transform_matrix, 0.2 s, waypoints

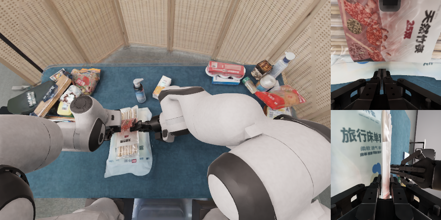R 374 152 85, -15 88 -45, -7 45 89, 13. L 364 271 54, 0 0 -100, -99 -16 0, 1. Camera 162 -15 888, 37 4 -93, 8 -100 -1
right matrix: -0.986 -0.069 -0.149 0.374 -0.164 0.447 0.880 0.152 0.006 0.892 -0.452 0.085; gripper: 0.013
left matrix: 0.159 -0.987 0.000 0.364 -0.987 -0.159 0.004 0.271 -0.004 -0.001 -1.000 0.054; gripper: 0.001

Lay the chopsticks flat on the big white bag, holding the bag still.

right matrix: -0.986 -0.073 -0.149 0.373 -0.166 0.446 0.879 0.153 0.003 0.892 -0.452 0.080; gripper: 0.000
left matrix: 0.162 -0.987 0.001 0.364 -0.987 -0.162 0.002 0.271 -0.002 -0.001 -1.000 0.052; gripper: 0.000
